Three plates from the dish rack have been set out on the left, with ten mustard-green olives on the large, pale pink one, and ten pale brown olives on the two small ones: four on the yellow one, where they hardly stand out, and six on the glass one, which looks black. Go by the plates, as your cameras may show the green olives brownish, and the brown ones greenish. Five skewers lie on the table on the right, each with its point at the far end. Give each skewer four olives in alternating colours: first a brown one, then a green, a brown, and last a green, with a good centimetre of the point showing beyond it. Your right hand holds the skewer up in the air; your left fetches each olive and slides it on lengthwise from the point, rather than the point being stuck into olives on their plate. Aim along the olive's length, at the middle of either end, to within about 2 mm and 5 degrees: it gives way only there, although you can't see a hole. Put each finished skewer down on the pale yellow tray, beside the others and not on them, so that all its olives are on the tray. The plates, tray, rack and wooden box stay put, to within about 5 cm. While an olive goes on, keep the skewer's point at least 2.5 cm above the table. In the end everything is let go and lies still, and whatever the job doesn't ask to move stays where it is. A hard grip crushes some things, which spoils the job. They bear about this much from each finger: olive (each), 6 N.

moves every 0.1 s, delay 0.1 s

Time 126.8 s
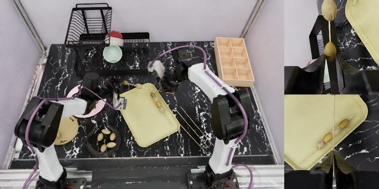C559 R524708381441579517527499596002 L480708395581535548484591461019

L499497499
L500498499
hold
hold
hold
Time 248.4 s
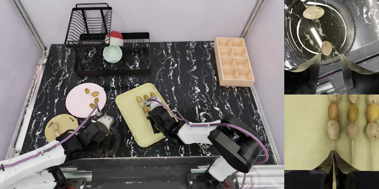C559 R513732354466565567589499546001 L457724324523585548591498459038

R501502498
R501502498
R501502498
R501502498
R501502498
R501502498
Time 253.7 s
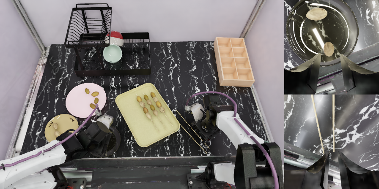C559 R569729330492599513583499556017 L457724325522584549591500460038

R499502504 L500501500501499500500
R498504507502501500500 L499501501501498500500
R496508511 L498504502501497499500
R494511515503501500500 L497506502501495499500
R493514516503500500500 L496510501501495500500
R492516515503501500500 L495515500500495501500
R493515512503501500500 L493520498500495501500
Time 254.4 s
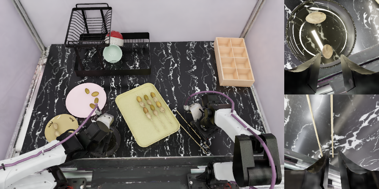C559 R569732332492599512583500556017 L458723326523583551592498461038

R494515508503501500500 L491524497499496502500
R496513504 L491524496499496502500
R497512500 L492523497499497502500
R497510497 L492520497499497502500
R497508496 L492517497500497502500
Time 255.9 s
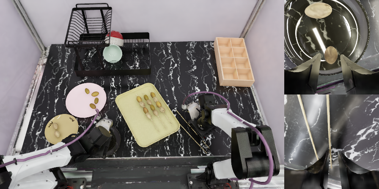C559 R568736336492598515583498555014 L455733325519584550593500465038

R499505496499500500490 L500499500500500500495
R498503494 L500499500500500500495
R498503494 L500499500500500500495
R498503493 L501499500500500500495
R498503493 L500499500500500500495
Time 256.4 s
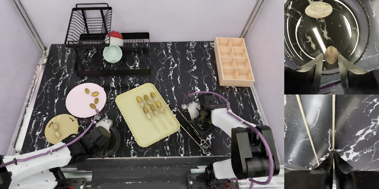C559 R568736336493598516583497555001 L455733325519584550594500465029

R498503493 L500500500500500500495
R498503494 L500499500500500500495
R498503493 L500500500500500500495
R498503494
R498503494
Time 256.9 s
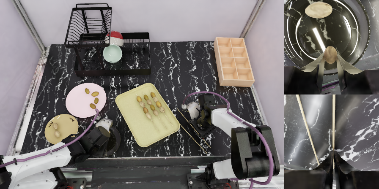C559 R568736336493598516583497555001 L455733325519584551594500465022

R498503493
R498503494
R495501496504498506500
R492499499510496511500
R492496498519496517500
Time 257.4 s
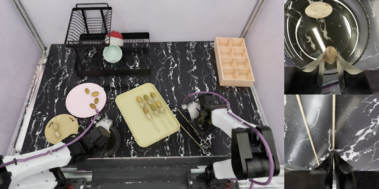C559 R568736336492598518583497555001 L455733325519584551594500465022

R492493497525495523500
R495492496528496523500
R498491496528497520500
R497492501521496514500
R496493503514495509500
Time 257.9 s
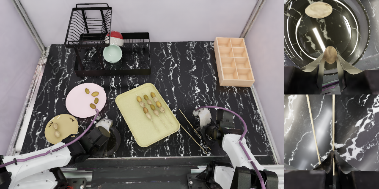C559 R568735333473584547586498551001 L455733325519584551594500465022

R494495504508494505500
R495496505505495503500
R497497504504496502500
R498498503503497501500
R500497504503498500500
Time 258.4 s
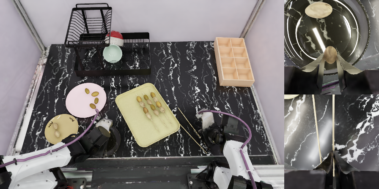C559 R567734333467578552584500554001 L455733325519584551594500465022

R501498503
R501499502
R501499501
hold
hold
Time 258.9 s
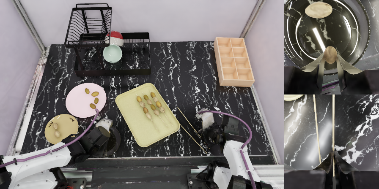C559 R567734334466577553583499555001 L455733325519584551594500465022

hold
R500498495497501500500 L498500498499500501495
R499497491495501501500 L495500496498500502508
R500488495496502500500 L494496495498501503500
R501478501498502499500 L493492495498501504500
R495466516501499498500 L497482500500506504500
R489461526502495497500 L503472506502510505500
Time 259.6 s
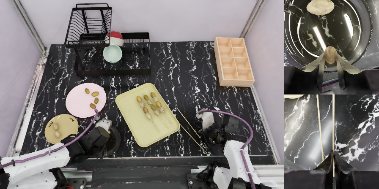C559 R567731333465578552583500556001 L454732324518585550593501465022

R473466533499488497500 L510464524507520508500
R463472536495484497500 L513462537511527512500
R455479540492481496500 L514467555515536519500
R453479545493479495500 L515473568518542525500
R453478548495479494500 L522474581523549526500
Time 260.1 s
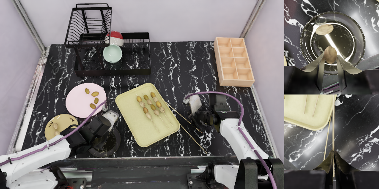C559 R553721347455580540567500574001 L457721335519582554582517446022

R453476548496478494500 L529470590528554524500
R453476549497477493500 L534466593534557520500
R453477549497477493500 L538462594538558517500
R457479545498479494500 L539461591542558512500
R461481540499482495500 L539459589544558509500
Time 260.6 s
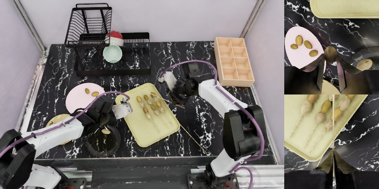C559 R533712371449583524543500590001 L462717363528573562534553422022

R472485525499487496500 L534460586543554505500
R480488515499490497500 L530461583543551502500
R489492502498494498500 L529463572538544499500
R494495497498496498500 L528467559534538497500
R496496494498497498500 L530470537528531496500
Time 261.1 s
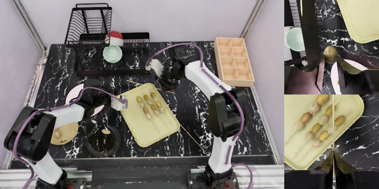C559 R525708383449584519531498595001 L465715391554554564493579439022

R496496495 L531474521522526495500
R496496496 L527477510517520495500
R495496497 L522480506513515495500
R496496497 L516481506510511496500
R498498498 L512483505508508496500
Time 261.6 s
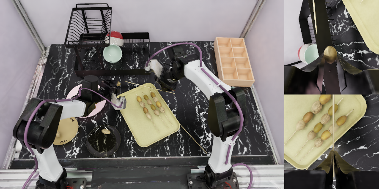C559 R524708382449584516529499596001 L472713397568543559483588455022

L510485505507507497500
L509486505506506497500
L509487504505506497500
L509488504505506497500
L508489504505505497500
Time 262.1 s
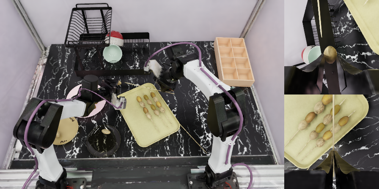C559 R523707382449585515528500596001 L473711397570541558483589458022

L505492504503504498500
L502495502
L500498501
hold
L498502499
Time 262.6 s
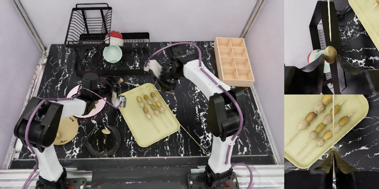C559 R523707382449585515528500596001 L475708398574536557484591463022

L498502499
L498502499
L498502499
L499502499
L499502499
L499502499
L499502499
L501502498
L503502497500500501500
L505501497
L507501496500501501500
L506501496
L505501497
L504501497
L504501497
L504501497
L504501497
L503501498
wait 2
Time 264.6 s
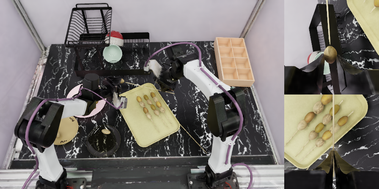C559 R524707382449585516528499596001 L476708397574537556483591463022

hold
hold
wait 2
L504500497500502499500
L508500495
L510499494
